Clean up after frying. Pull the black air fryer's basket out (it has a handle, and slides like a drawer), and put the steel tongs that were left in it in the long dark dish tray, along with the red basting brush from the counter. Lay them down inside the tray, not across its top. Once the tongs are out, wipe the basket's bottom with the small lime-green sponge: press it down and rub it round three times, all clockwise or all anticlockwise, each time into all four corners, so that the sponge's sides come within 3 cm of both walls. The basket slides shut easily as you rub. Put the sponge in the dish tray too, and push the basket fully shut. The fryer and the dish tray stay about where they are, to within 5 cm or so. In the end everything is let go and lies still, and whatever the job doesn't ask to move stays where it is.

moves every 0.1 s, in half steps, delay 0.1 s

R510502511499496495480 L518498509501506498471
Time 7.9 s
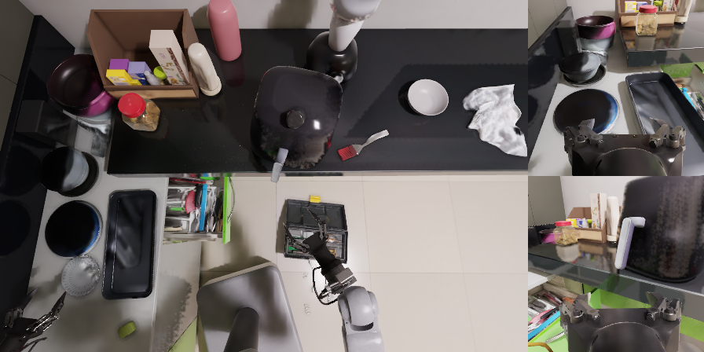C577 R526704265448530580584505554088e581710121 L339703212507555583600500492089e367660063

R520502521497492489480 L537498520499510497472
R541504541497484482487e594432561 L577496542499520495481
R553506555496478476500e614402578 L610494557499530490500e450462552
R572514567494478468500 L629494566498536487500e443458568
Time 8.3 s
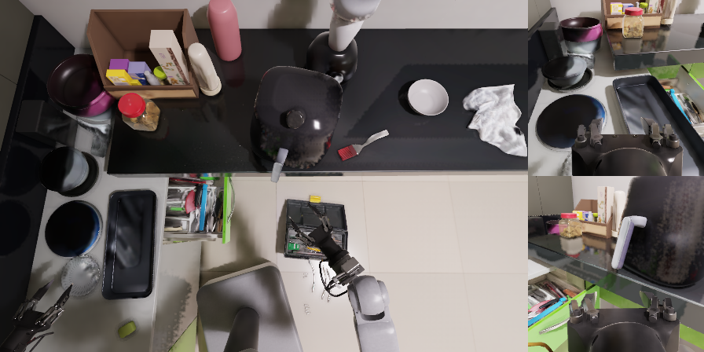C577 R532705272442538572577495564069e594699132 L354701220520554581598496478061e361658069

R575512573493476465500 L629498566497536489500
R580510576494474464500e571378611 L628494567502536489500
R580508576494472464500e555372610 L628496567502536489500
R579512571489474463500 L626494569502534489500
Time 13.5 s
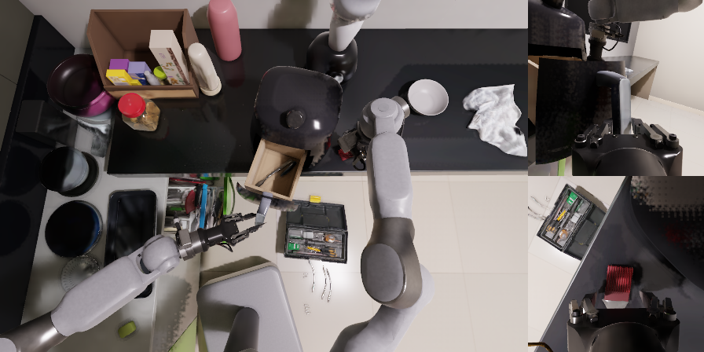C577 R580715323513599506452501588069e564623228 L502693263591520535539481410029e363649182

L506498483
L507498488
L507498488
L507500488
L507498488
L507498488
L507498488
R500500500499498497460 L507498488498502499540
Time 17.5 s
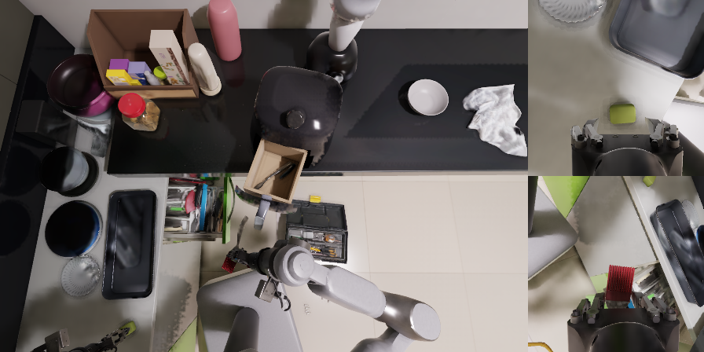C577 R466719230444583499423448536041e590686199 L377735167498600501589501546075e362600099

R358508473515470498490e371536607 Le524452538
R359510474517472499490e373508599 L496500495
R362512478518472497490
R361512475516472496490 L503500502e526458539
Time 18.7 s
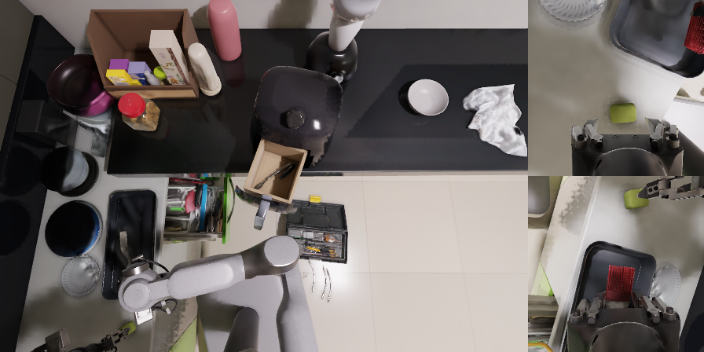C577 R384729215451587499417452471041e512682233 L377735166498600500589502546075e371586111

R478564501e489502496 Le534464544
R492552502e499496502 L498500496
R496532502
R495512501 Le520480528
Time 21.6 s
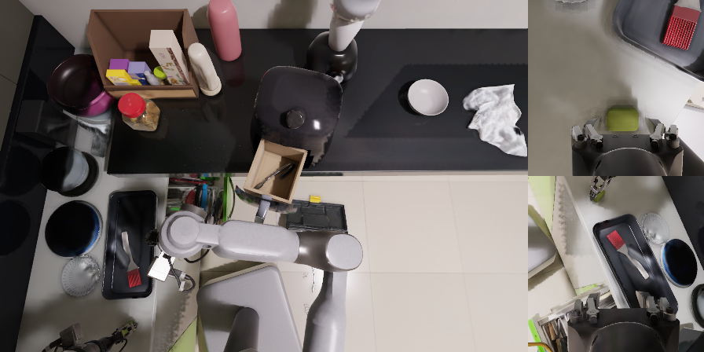C577 R427694245454588490420465549058e547656237 L378747165498600500586502552075e369587129

R601424554495538481500e559396487 L501498505
R607430555504538474500 L500498504
R608434542509534470500
R614434543513534466500e539312435
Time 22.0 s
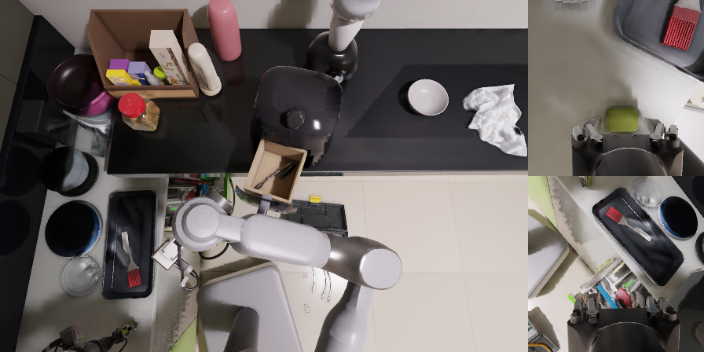C577 R449680255469595500432478569058e557632231 L378746166498600500586501552075e368588128

R621436540518534459500e518300413 Le487512483
R624436542522536455500 Le485514482
R620442542520532459500 L502500504
R619448543518530462500
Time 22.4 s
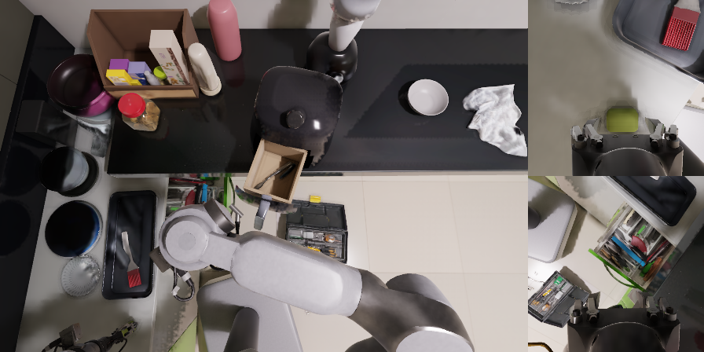C577 R474668262500599516445487582058e559598215 L378746166498600501586501552075e367589126

R616464556512528472500e476412420
R611476564507524481500
R608496581502520492500
R597508587497514501500 Le489510487
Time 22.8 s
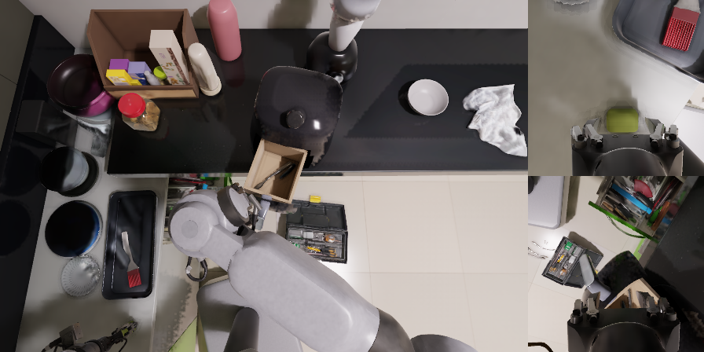C577 R497663275519596521457489590058e556586204 L378746166498600500586502552075e366589125

R592518591493514508500e515518514 Le489510484
R587522592491512511500e504516516
R565512570495510509500
R542508546497508505500
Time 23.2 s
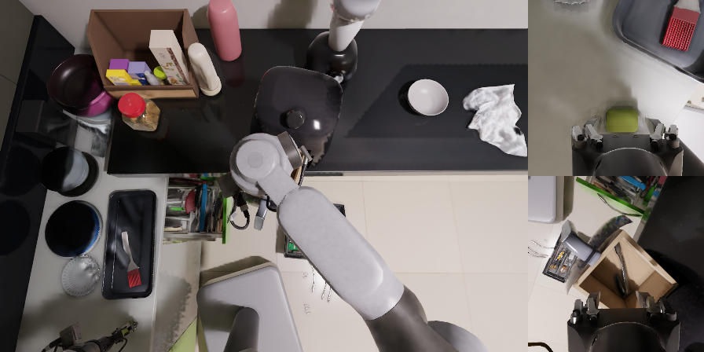C577 R515667293515598514465492593058e558589207 L378746166498600500586501552075e365590124

R514502520
R504500505e491492495
Re492488493
R502494501
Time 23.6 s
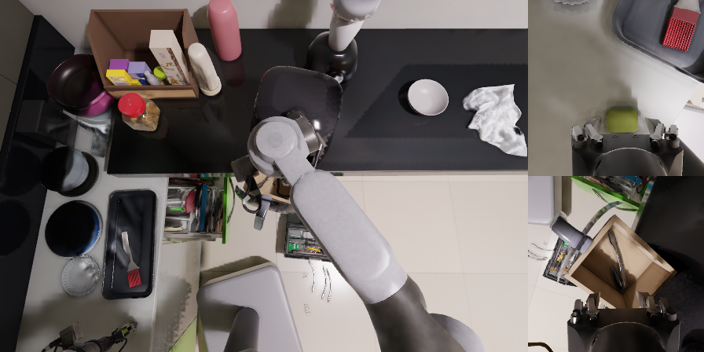C577 R516668295514598513466492594058e558590208 L378746166498600500586502552075e365590124

hold
hold
hold
hold
hold
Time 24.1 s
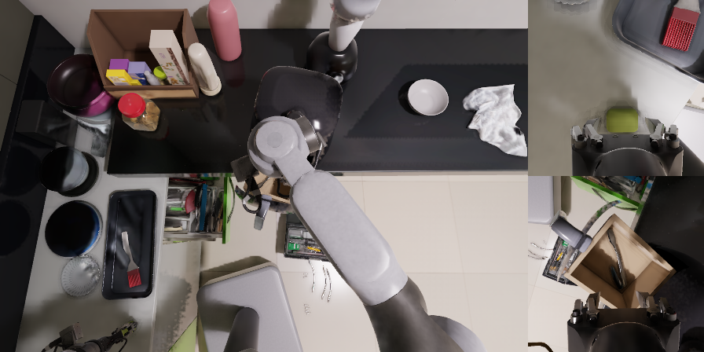C577 R517667295514598513466492594058e558589208 L378746166498600500586502552075e365590124

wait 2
R497516501502498497486
R496530502502494492486
R492568502502486480491
R487596506502480473500e439492519
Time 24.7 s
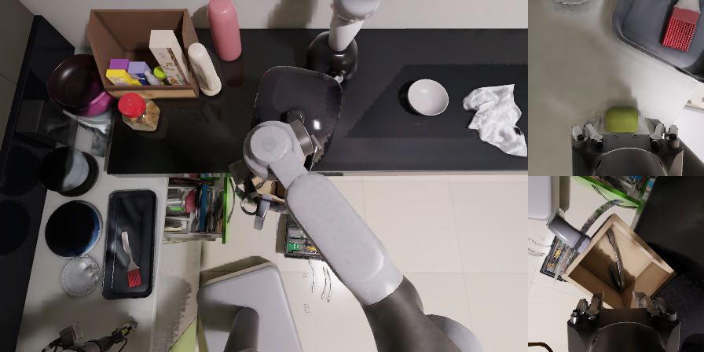C577 R516673297519597517461491592045e554589209 L378746166498600500586502552075e365590124

R487610502500478472500e432496524
R497604505502480473500
R509586505500490484500
R514566504499498495500
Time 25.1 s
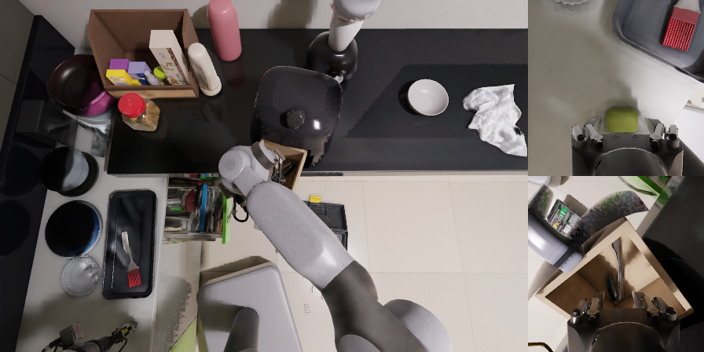C577 R513693298532592522448498586045e545590214 L378746166498600500586502552075e365590124

R520548510
R518548509
R513536506
R508524502
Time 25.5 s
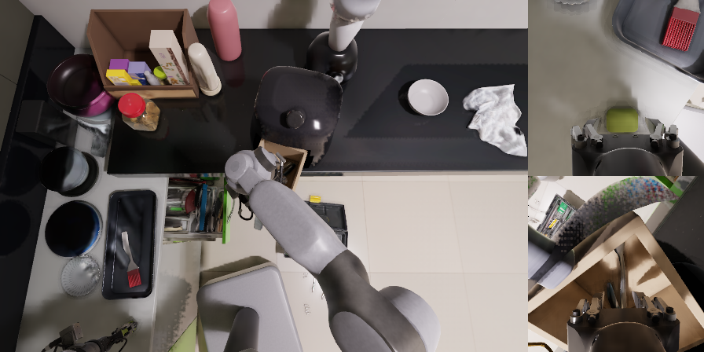C577 R517702300532592521449498586045e545594217 L378746166498600500586502552075e365590124

R503510502
R504506500
R504502500
hold
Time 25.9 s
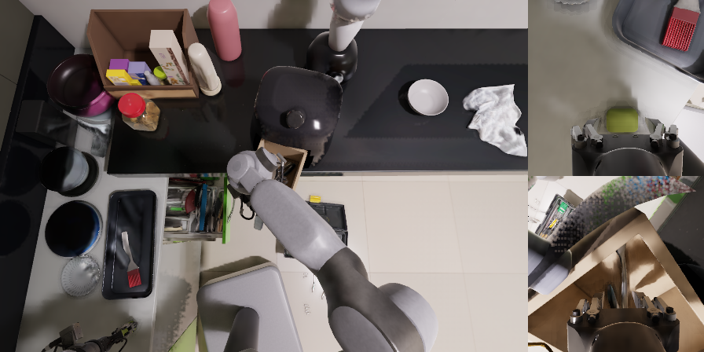C577 R517703300532592522449498586045e545594218 L378746166498600500586502552075e365590124

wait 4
R500502500500500500460 L500500500500500500460
R500502500500500500460 L500500500500500500460
R500502500500500500468 L500500500500500500466
R500502500500500500469 L500500500500500500486
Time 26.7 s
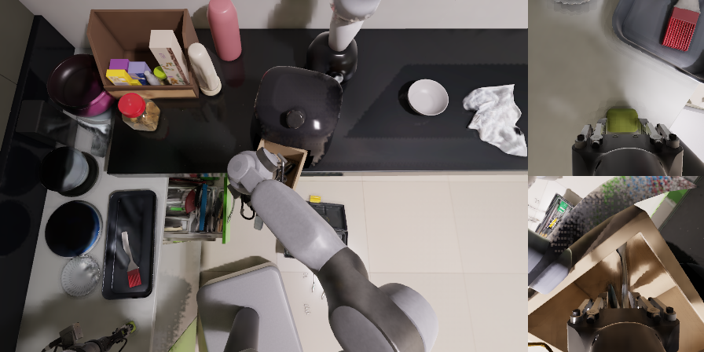C577 R517703301532592522449498586032e545594218 L378746166498600500586502552040e365590124

R500502500498500499469 L500500500500500500491
L500500500500500500491
L500500500500500500491
hold
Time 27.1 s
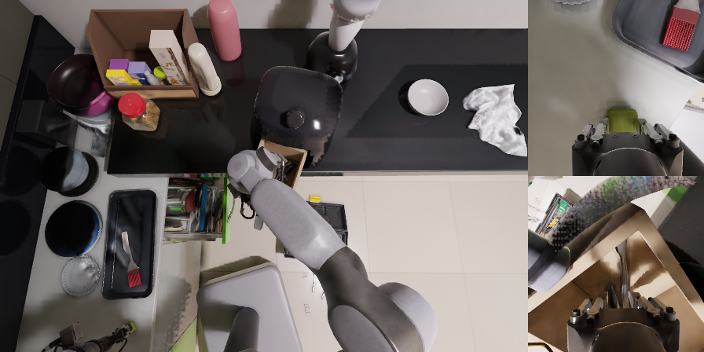C577 R517703301533592521449498586032e545595218 L378746166498600500586502552040e365590124

hold
R497492498497498505490
R497484498491498511490
R494462499484498523490
R491442504480496530490
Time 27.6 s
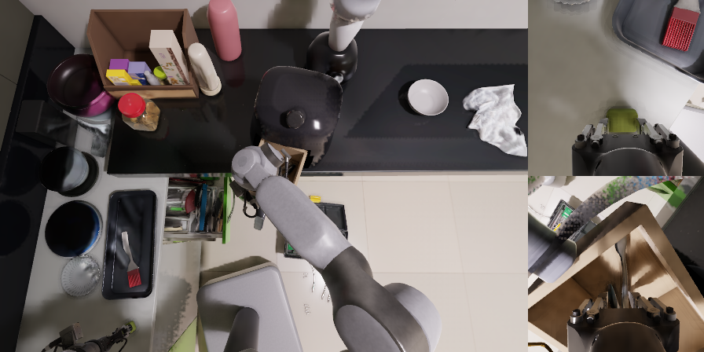C577 R517701299525596514447501585032e549595217 L378746166498600500586502552040e365590124

R490420505490502529490
R490412505498506527490
R488408500499506525490
R493408500501508522490e520476467
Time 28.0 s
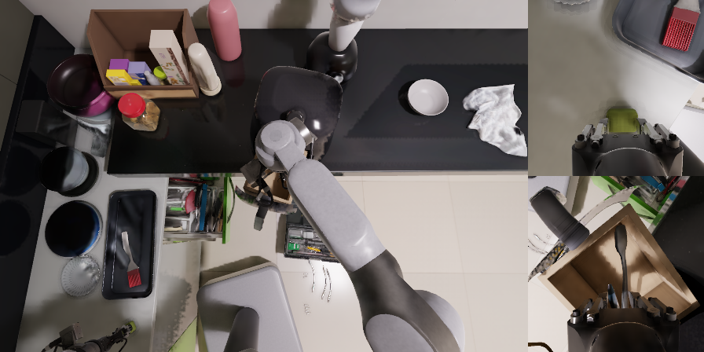C577 R515686298506600507449497586032e557595214 L378746166498600500586502552040e365590124

R489406498503506523490e516474465
R497406498504508521490
R474426485506492513490
R447440472509476505490
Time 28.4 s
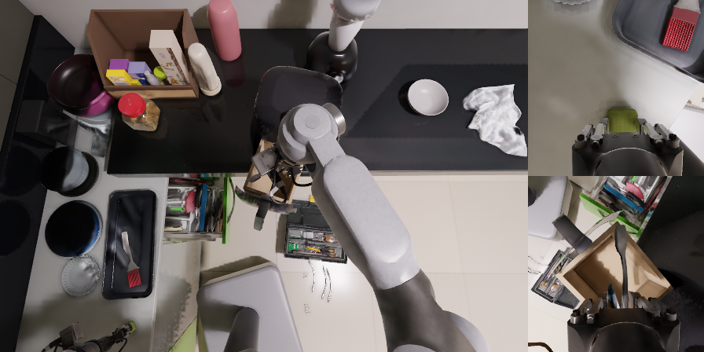C577 R512669297493599509451489586032e560591208 L378746166498600500586502552040e365590124

R414458465511456504490
R399468467514446504490e483476482
R391472472514444508490e476482493
R390470478513444510490
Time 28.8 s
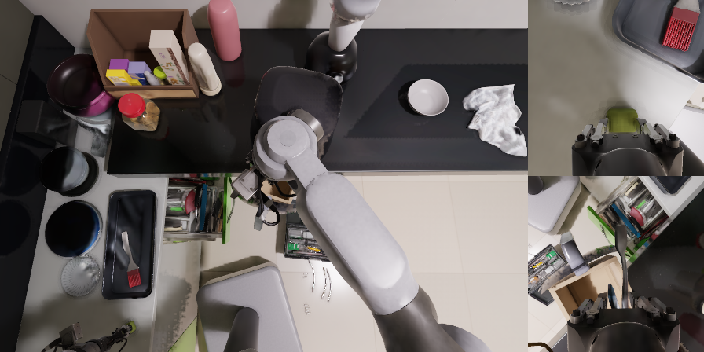C577 R492663290485598513424480561032e558588206 L378746166498600500586502552040e365590124

R394472483512446512490
R391474483513444513490
R394480485513448513490
R393488484512452512490
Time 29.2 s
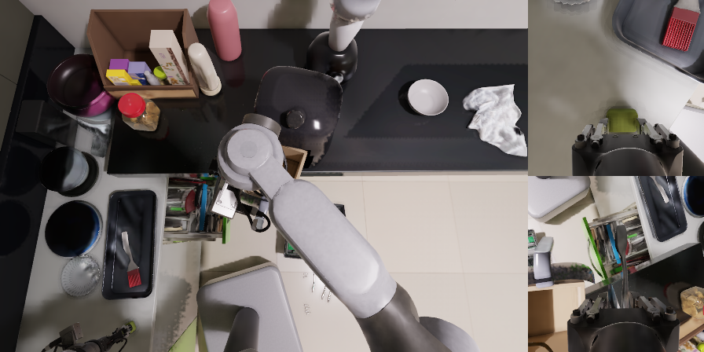C577 R469658286471595513408469524032e554589210 L378746166498600500586502552040e365590124

R394502483510458511490e481538547
R394512483510464511490e486550555
R394528478509468512490
R395538477509472512490
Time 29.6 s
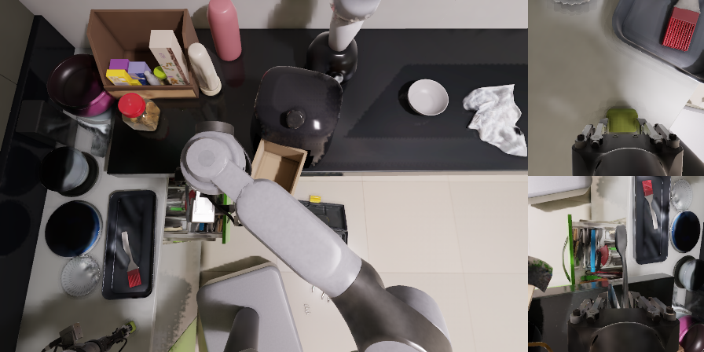C577 R446661283461591511408461496032e549597218 L378746166498600500586502552040e365590124

R400556472508478510490e472548546
R402568473508482507490e470560550
R397580469504486509490
R397586469505492510490
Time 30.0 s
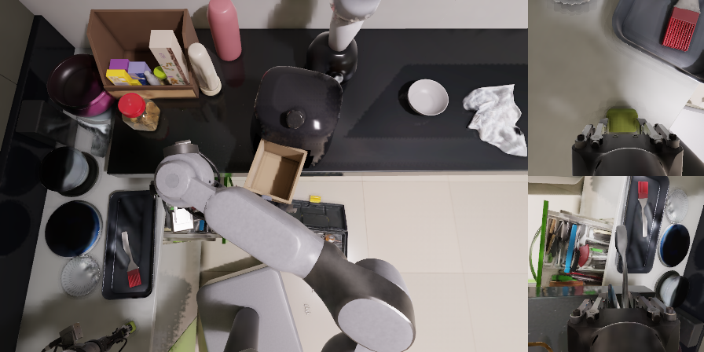C577 R426675278454588511412456481032e542606227 L378746166498600500586502552040e365590124

R404594470507494509490
R404596470508494507490e447562538
R404596470506494506490e442572538
R400594468504494509490
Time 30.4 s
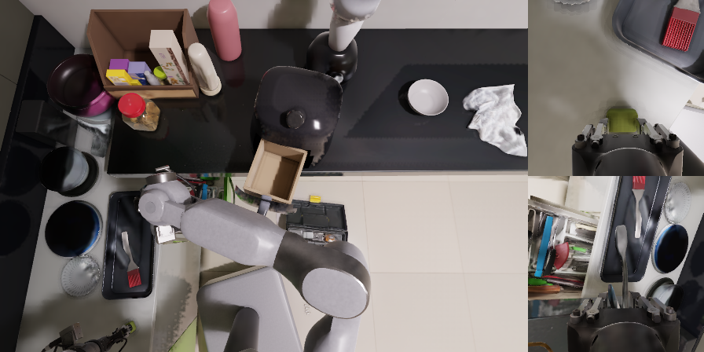C577 R406696273449585514415453476032e530617233 L378746166498600500586502552040e365590124

R402592473505494510490
R406592478507496509490
R409596480508496507490e430586516
R409594480508496507490e431598510
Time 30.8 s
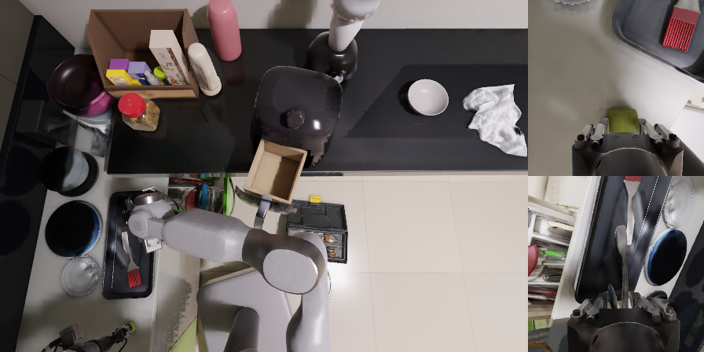C577 R386716268444581517419450469032e516630237 L378746166498600500586502552040e365590124

R427584486501498505490
R445572495501498505490
R468564511
R482562510e480566498
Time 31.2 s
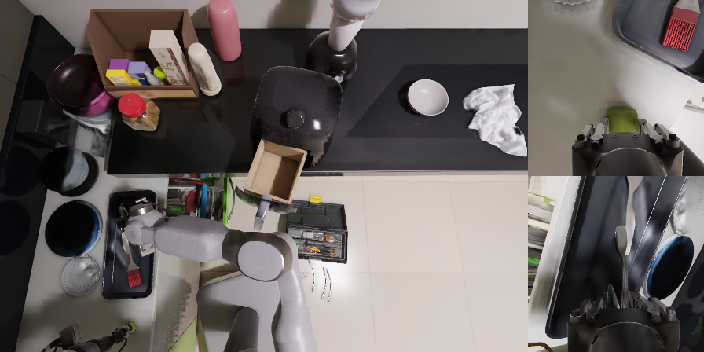C577 R374733265441579516422448467032e506645238 L378746166498600500586502552040e365590124

R487540511e491558499
R490524505
R492504505
R495496504
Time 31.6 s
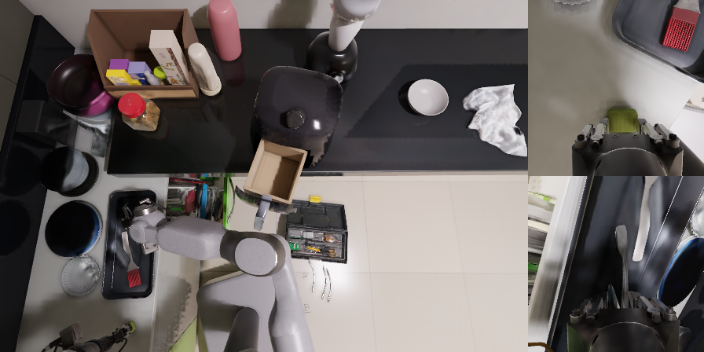C577 R372740266441579517421448467032e504653237 L378746166498600500586502552040e365590124

R497492505
R495492504
R496494502
R499496502
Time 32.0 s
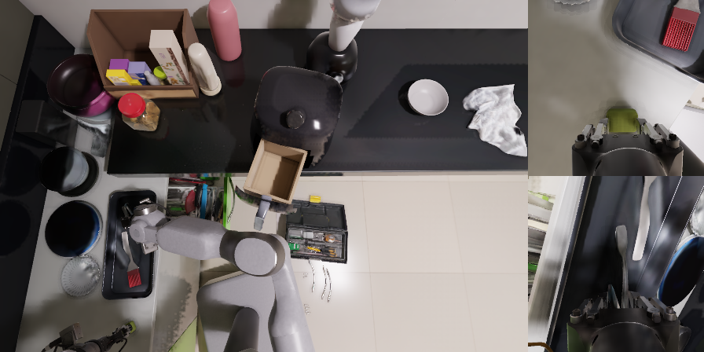C577 R372740266441579517421448467032e504653237 L378746166498600500586502552040e365590124

hold
hold
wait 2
R500498500500500500522 L500488500
R502498501500500500522 L500474500
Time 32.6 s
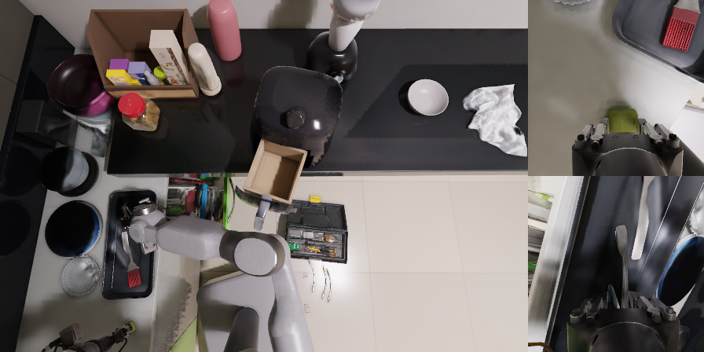C577 R372739266440579517421448467034e504653237 L378746166498600500586501552040e367589122

R504490500500500500518 L505448508504502498490
R508486498498500499505 L510428515509502493490
R514468497e525506506 L525432548525504482490
R519458495e533504508 L542446574538508472490e516500423
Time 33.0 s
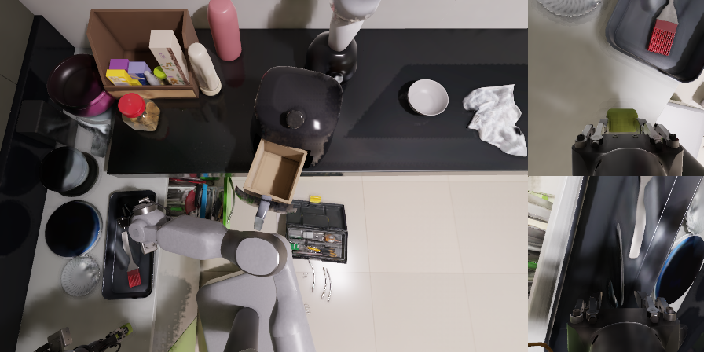C577 R373735267441579517421448467052e507652238 L382734172506599509587491548040e372585113

R530446490489504503500 L550452584541508466490e499518436
R542440485484504504500 L547452584541508466490
R557430495475506506500 L548450587543508463490
R567430489466508505500 L548448587543508463490e463546476
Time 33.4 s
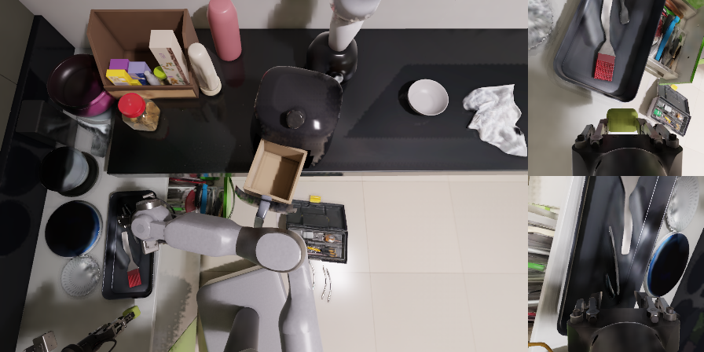C577 R382723264439579509422442477053e518650240 L395724191533587537583455533040e369591100

R573428495463512508500e584506504 L543446587543510463490e460546497
R573428490462510510500e584514499 L540450580541510464490
R576432490460510509500 L541448583540510461490
R577430493458512507500 L542444586542510462490
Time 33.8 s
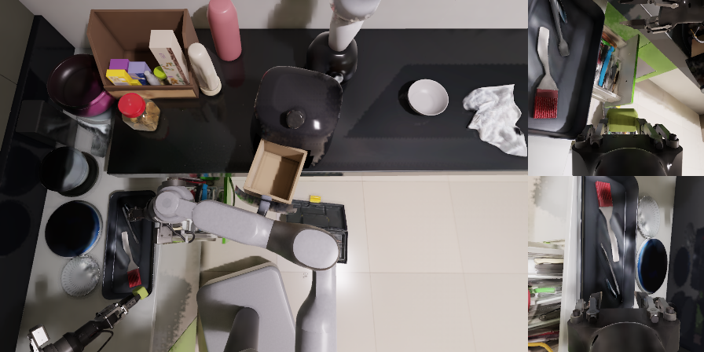C577 R398708263434575491425434502053e535650240 L407711210558559556567427507040e358608098

R578430495460512509500 L540442589543510463490e432628515
R578430495461512507500 L543442587542512462490e437664516
R579430494461512507500 L543442587542512462490
R578428495462512510500e565522481 L544434590543512463490
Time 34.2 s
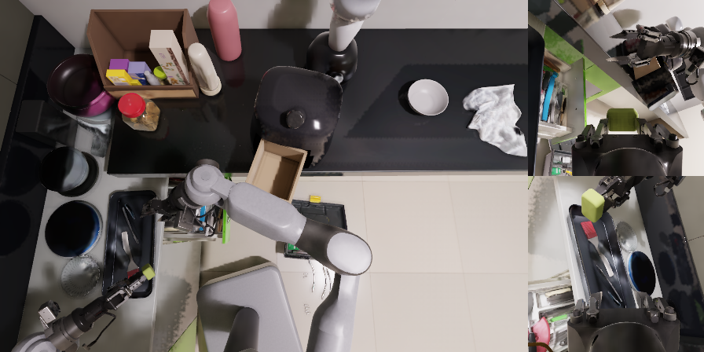C577 R414693261428565475430434529053e550651237 L418699229575522562545414476040e348644101

R576432497462510510500e562528479 L544422594546514462490
R575434492462508512500 L542408597546516462490
R576432494464506513500 L541410595544516466490e546652633
R578432495466506514500 L542420589542516469490e543596645
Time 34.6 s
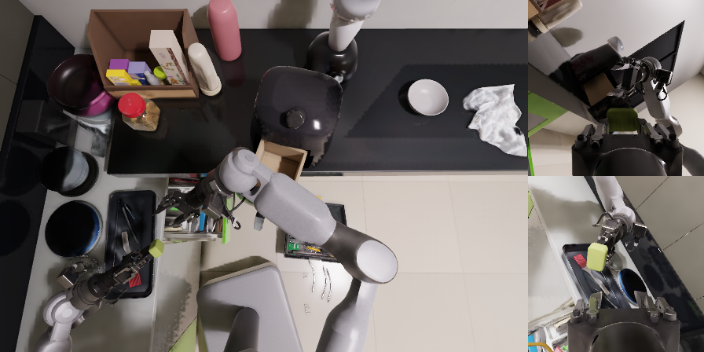C577 R431678260421550463438440551053e563654233 L429681247583482553518419445040e353691114

R547452491472504511500 L532448563530512478490
R522472483478502510500 L520468545515508486490
R482500473488500504500 L505486522506504494490e494486536
R458522473 L503496507e478466513
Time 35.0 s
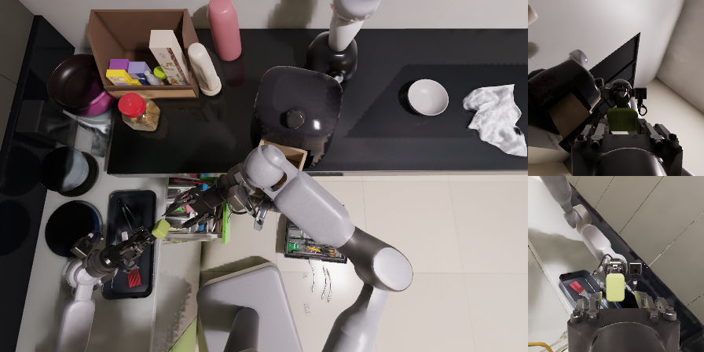C577 R436670258417537459445444562053e568655230 L434672256583464543504427432040e358701131

R458522470 L500506500
R475520480 L500504500
R490510494
R496508495 Le488482500
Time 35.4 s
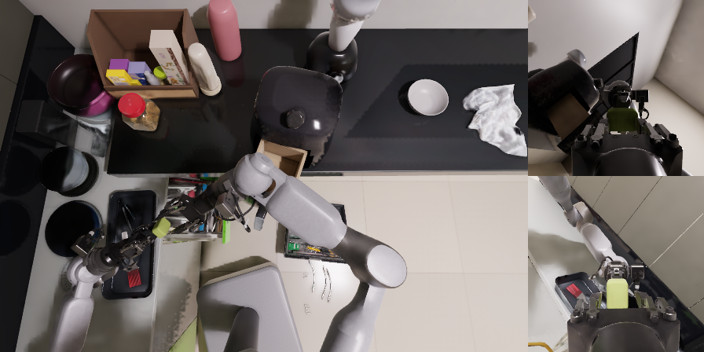C577 R430673254417537458444444561053e567656230 L434672257583465543504426433040e355698133

R499506497 Le488482500
R499506497
R499506497
R499506497
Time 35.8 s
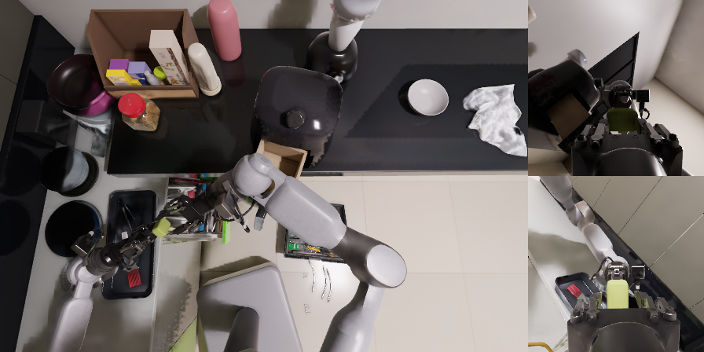C577 R430673254417538458444444561053e567656231 L434672257583466543504426433040e355696133

R499506497
hold
hold
hold
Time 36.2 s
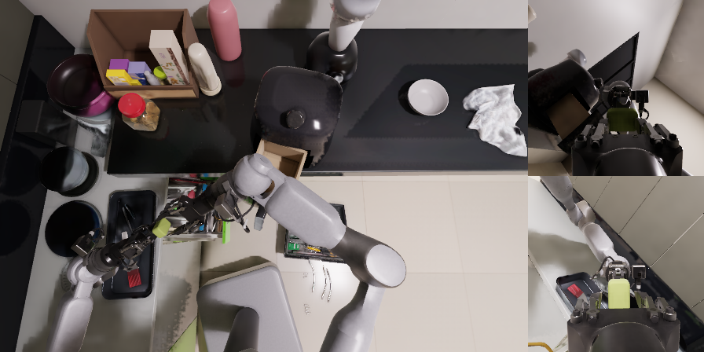C577 R429674253417538458444445561053e567657231 L434672257583465543504426433040e354696133

hold
hold
R500500500500500500460
R500500500500500500460
R500500500500500500460
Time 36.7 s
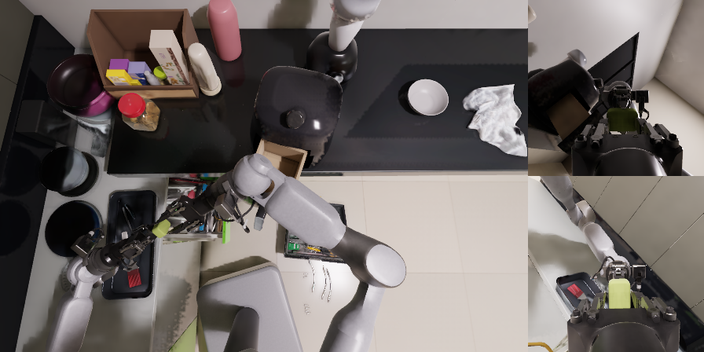C577 R429673253417538458444444561024e567657231 L434672257583465543504426433040e354696133

R500500500500500500477
R500500500500500500477
R500500500500500500477
R502500501 L498500499500498500521
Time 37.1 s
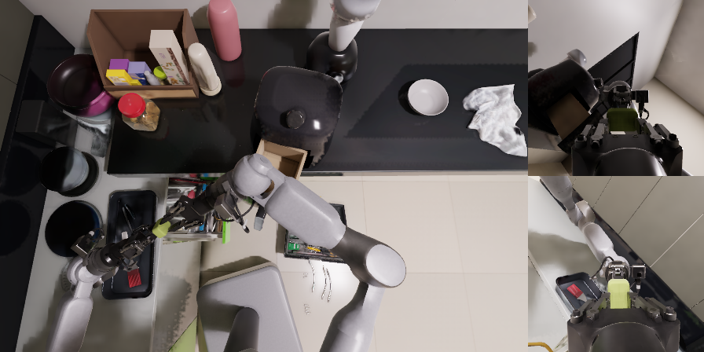C577 R429673253417538458444444561024e567657231 L434672257583465543504426433040e354696133

R503498502 L497502498500498500521
R513494506 L488506493500500500515
R521490512 L478510487e482470491
R546474537507504492490 L494524487503500511500e480464495
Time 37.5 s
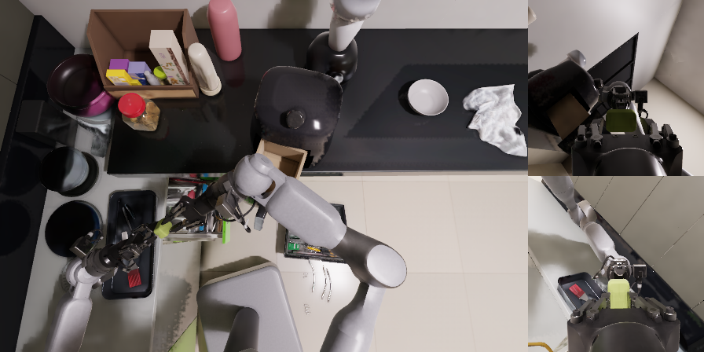C577 R432674254418538458443445561024e568655230 L431673255583464543504427432059e353694132

R566460554512508484490 L521536489505502522500
R579448578524516472490 L581532497512506535500
R582448584531518460490 L629530507516506547500
R588438579530518458490 L653518506525510548500
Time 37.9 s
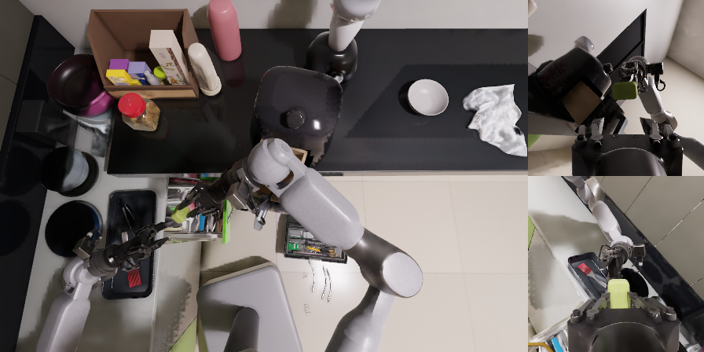C577 R448666268426561472437449559024e570644228 L444682256590485541522435427059e352691137

R591440574526518457490 L652518503528512547500
R601442556517518456490 L650520504530510546500
R610442543511520455490 L651522502534512544500
R619462546512526453490 L646524502531514537500
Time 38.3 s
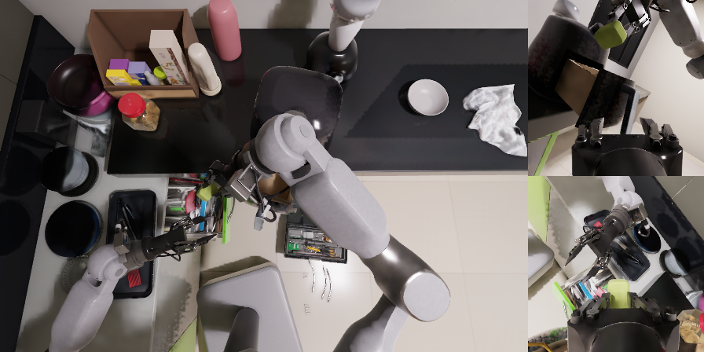C577 R468656278447584488429464561024e569621222 L474688259593510535536464414059e357692152

R632482549513530452490e469334416 L639524502527512533500
R625514552515530455490 L612520507516508519500
R615546557516530458490 L593514509506504506500e538498560
R599562548513526463490 L557516513e523492539
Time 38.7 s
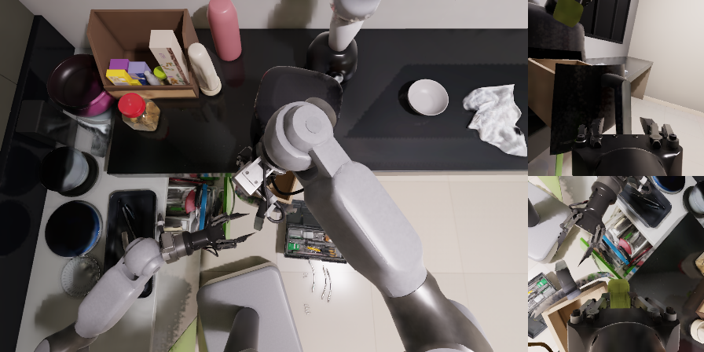C577 R495659290478597506435481573024e566597211 L497692262592520533536481409059e365692167

R590560545513522466490 L538512507
R561542530511516478490e485476486 L516506505
R536526517506510487490e480472486 L507502500
R520506510504504493490 Le494482506
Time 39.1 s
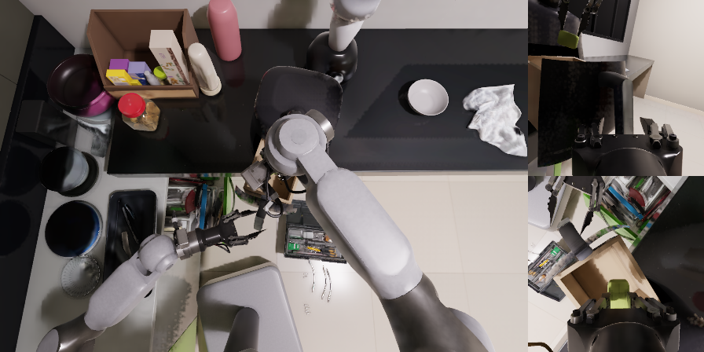C577 R509669297497599515442486580024e565594209 L502693262592520532536481409059e368691172

R504500505 Le494482506
R499496502
hold
hold
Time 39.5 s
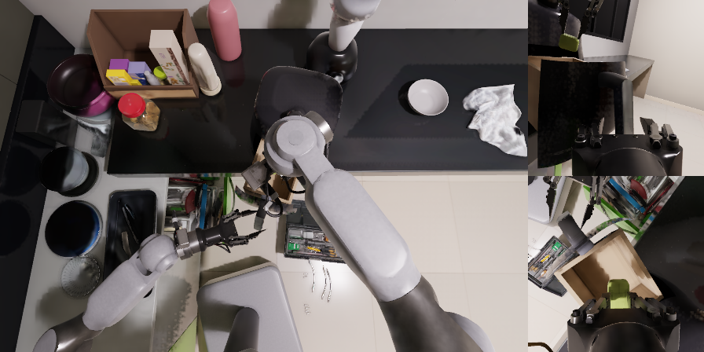C577 R510669297498599515442487580024e563593208 L502693262592520532536481409059e367690172

hold
hold
hold
hold
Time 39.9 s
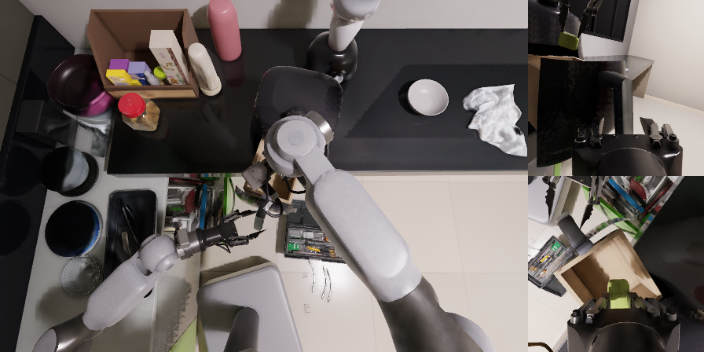C577 R510669297497599515442486580024e564593208 L502693262592520532536481409059e367690172

hold
hold
R500516496497500498490 L499500497500500500460
R501530491492502498490 L499500495500500500460
R502568480486502496490 L499500495500500500470
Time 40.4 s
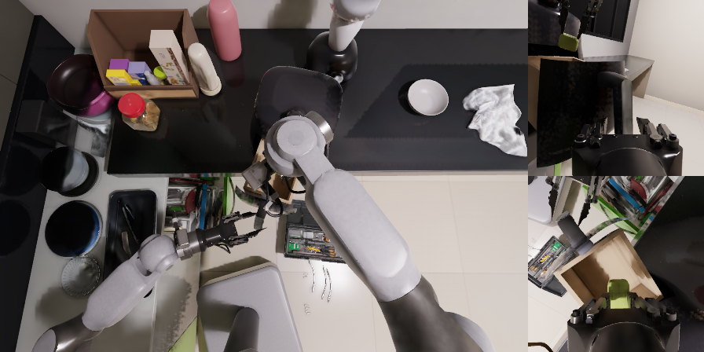C577 R510672296498599514442488581024e563594209 L502693262593520532536481409029e367689172

R504596470481500493490e477510523 L498500499500500500489e491482504
R504614463476500493490e470514531 L497500501500500500490e490478505
R505614465476500493490 L500502500500500500490
R505596473481500493490 L499502502
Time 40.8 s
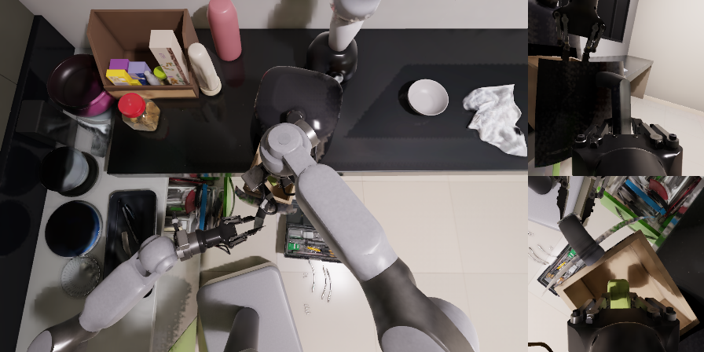C577 R511693290502600499442502582024e559597214 L502693261593520532536481409028e366687173

R502576480487498494490
R498540492494498499490 Le494482506
R500520496 Le492480505
R498506499e485488498
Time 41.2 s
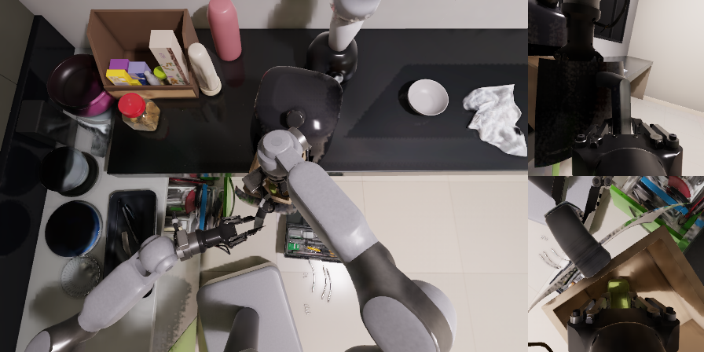C577 R511703288505600493442508581024e556600218 L502693261593520532535481409028e365686173

R498504499e485486498
hold
hold
hold
